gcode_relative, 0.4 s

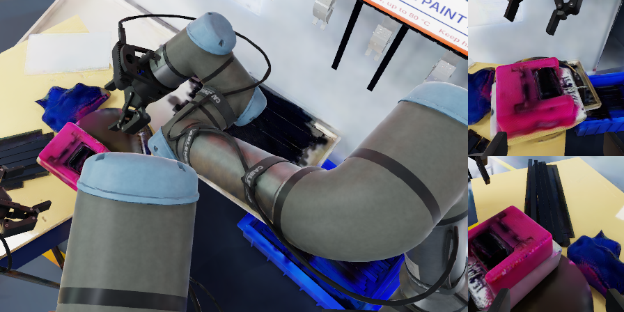R 453 302 1020, -15 74 -66, 98 19 0, 88. L 284 421 1027, 51 -56 -66, -74 -68 0, 88. Camera 44 39 1903, 33 1 -94, 2 -100 0

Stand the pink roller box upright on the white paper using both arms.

T1 G91 G1 X-6.7 Y4.8 Z-8.4 A0.0 B0.0 C0.0 S47.6
T2 G91 G1 X3.3 Y-1.8 Z-10.5 A0.0 B0.0 C0.0 S47.2
